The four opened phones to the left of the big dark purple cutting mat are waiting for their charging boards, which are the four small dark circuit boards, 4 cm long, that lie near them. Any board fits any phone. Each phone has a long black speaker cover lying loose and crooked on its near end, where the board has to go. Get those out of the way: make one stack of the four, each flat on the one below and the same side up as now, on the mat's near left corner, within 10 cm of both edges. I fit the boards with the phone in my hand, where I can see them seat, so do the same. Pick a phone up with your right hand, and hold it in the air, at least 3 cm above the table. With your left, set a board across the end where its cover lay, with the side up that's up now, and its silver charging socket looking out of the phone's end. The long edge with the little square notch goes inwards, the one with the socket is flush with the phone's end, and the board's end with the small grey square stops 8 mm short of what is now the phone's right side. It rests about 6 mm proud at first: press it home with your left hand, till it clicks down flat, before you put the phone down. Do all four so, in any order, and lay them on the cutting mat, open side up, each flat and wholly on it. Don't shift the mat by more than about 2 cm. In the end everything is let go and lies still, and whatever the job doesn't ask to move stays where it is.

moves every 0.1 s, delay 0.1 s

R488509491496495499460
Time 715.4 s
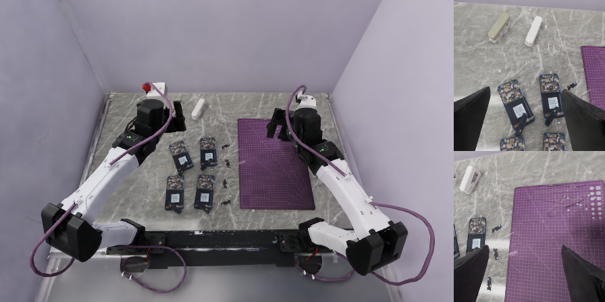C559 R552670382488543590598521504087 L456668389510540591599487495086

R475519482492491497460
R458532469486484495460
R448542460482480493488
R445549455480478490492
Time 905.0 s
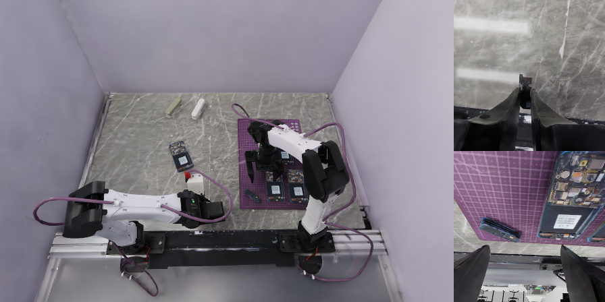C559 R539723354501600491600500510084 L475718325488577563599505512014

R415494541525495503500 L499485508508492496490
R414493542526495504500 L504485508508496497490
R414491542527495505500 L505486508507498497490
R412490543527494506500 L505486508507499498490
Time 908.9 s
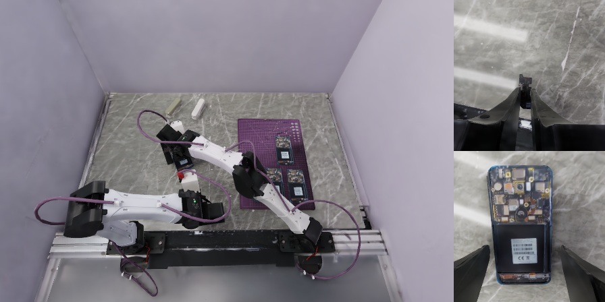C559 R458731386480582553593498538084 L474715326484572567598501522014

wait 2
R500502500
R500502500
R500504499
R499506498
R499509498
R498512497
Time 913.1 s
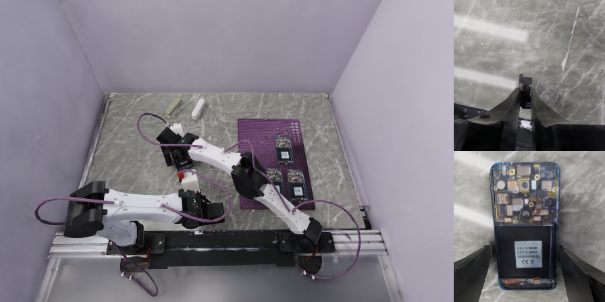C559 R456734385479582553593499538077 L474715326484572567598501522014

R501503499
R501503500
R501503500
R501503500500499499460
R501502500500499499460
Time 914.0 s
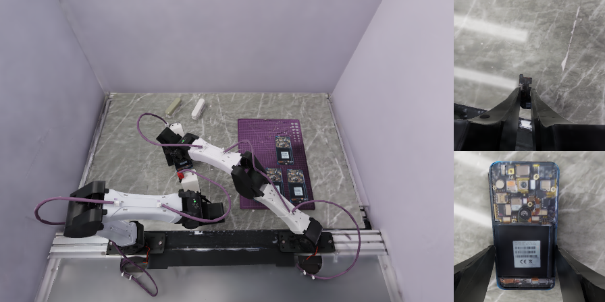C559 R456734385479582553593500538071 L474715326484572567598501522014

R501502500
R502495499
R503488498
R505473497
R507458495
R508452495
R506447496
R508450497502502504490
R513454497504505506490
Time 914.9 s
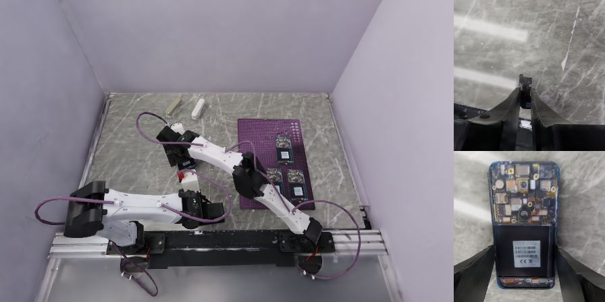C559 R460732382484585550592495539071 L474715326484572567598501522014

R532458489504511507490
R544454485507516510490
R554452484509521512490
R555451487512524514490
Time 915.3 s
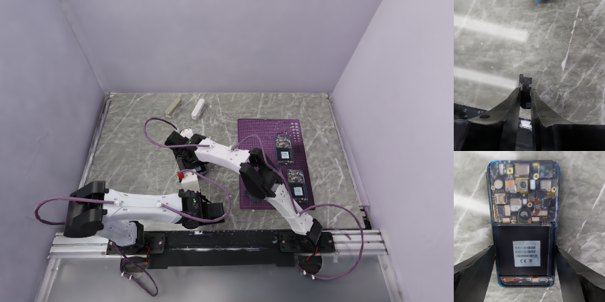C559 R476732373494588546593489534071 L474715326484572567598501522014

R553455491513526515490
R553461493513527514490
R542472499512524513490
R531481503511520511490
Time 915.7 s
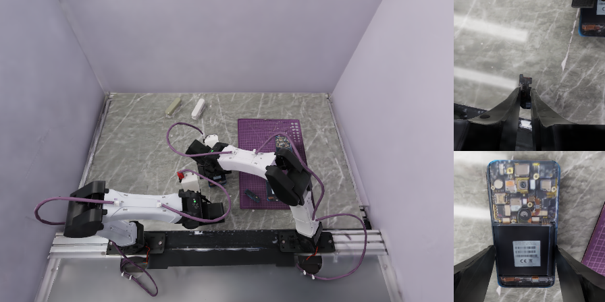C559 R497727364502587550598489515071 L474715326484572567598501522014

R512491509510514511490
R500498512509510510490
R492497515509507510490
R489494517509506510490
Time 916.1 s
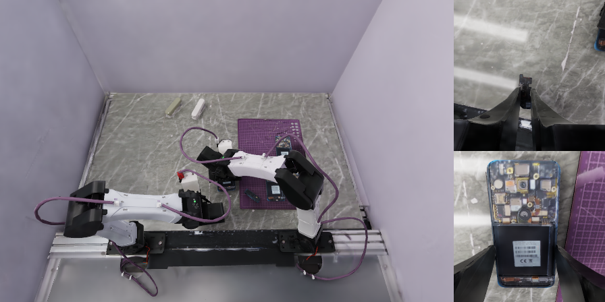C559 R505730361506585552599490505071 L474715326484572567598501522014

R489492517508505509490
R491491515507505507490
R492489515507505506490
R493489514506505506490
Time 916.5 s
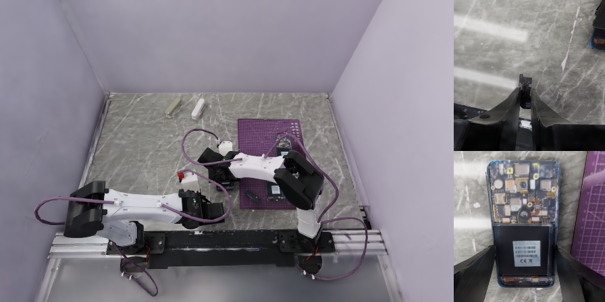C559 R504732362503584553600494504071 L474715326484572567598501522014

R494489513506505505490
R494489512505504505490
R495489512505504504490
R495490511505504504490
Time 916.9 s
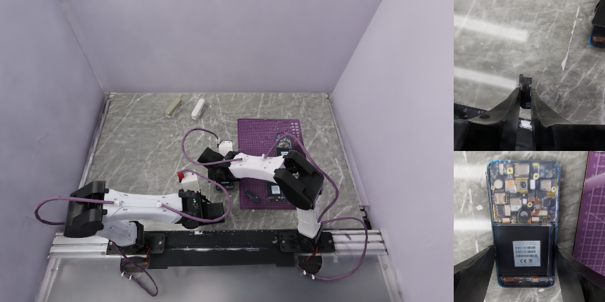C559 R504731362503584554600495503071 L474715326484572567598501522014

R495490510504503503490
R495491507503502503490
R495492505502500503490
R494493503
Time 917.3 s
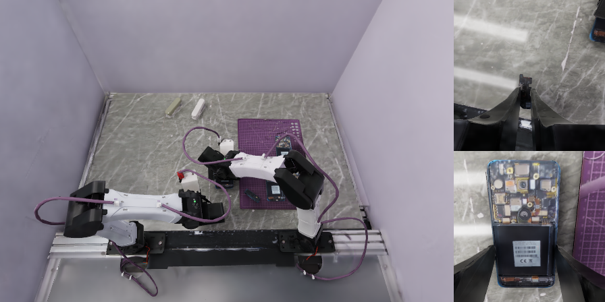C559 R504731364504582557600496499071 L474715326484572567598501522014

R495493502
R496494501
R497495500
R499497500
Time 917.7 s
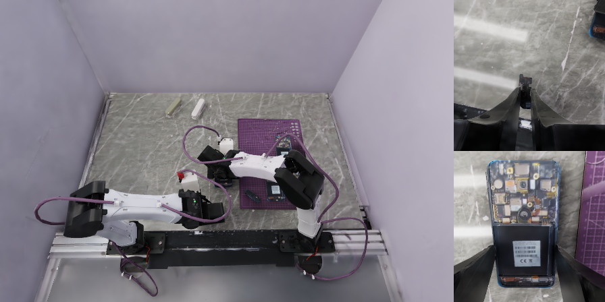C559 R503730365502582557600498499071 L474715326484572567598501522014

R499497499
R499497499
R499497499
R499498499
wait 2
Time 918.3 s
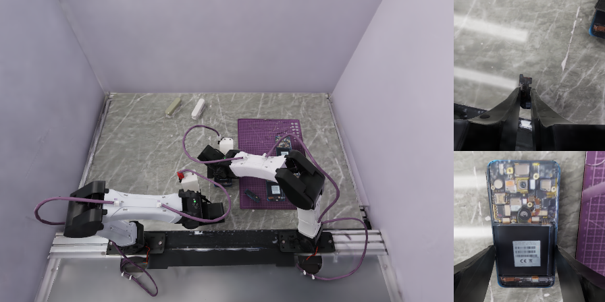C559 R503729365502581558600499499071 L474715326484572567598501522014

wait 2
R500504499498500499490
R500506499496499499490
R500510499494499499490
R502515498491499499490
R504520496490499498490
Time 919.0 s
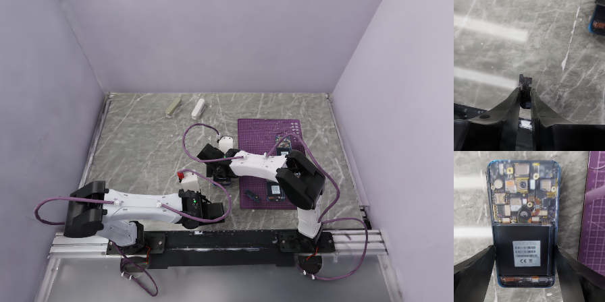C559 R501728366500582558600501499071 L474715326484572567598501522014

R505524495490499497490
R505525493492499496490
R505526492493499495490
R505524493494499495490
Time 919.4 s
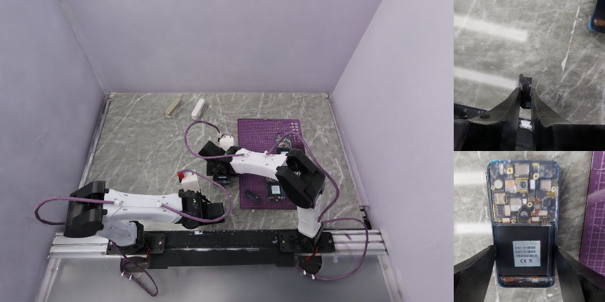C559 R501729367499583555600502499071 L474715326484572567598501522014

R505522493494499496490
R505521493494499496490
R505521493494499496490
R505521494495499496490
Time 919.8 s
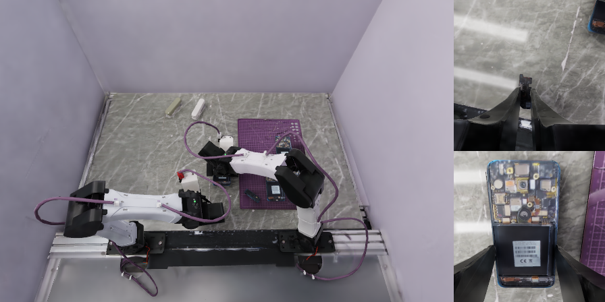C559 R501729366499584554600502500071 L474715326484572567598501522014

R505521494495499496490
R505519495495499496490
R504513496497500497490
R504506497
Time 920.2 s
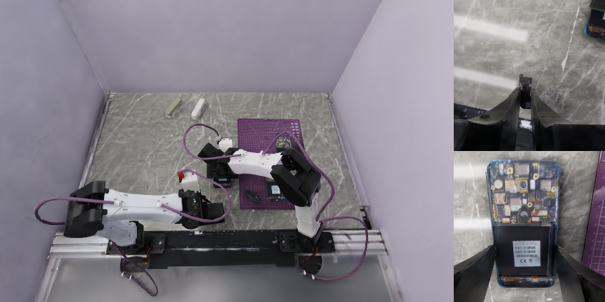C559 R502733365500586551600499500071 L474715326484572567598501522014

R503501499
R503501499
R503500499
R502500499500500499514
R502501499500500499514
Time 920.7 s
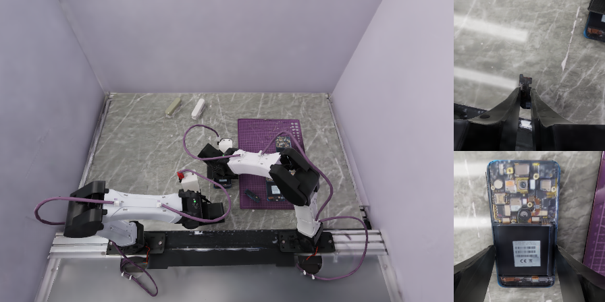C559 R502734365501586551600499501071 L474715326484572567598501522014

R503501499500500499513
R503500499
R502500499
R502500499
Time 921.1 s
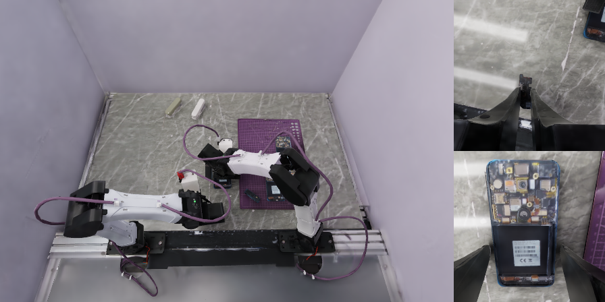C559 R502734365501586551600499501084 L474715326484572567598501522014

R502500499
R502500499
R502500499
R502498499499500500500
R502496499498500500500
R502494499492500500500
R502493499487500500500
R500493499478500500500
R496495500473500501500
R493500497469499501500
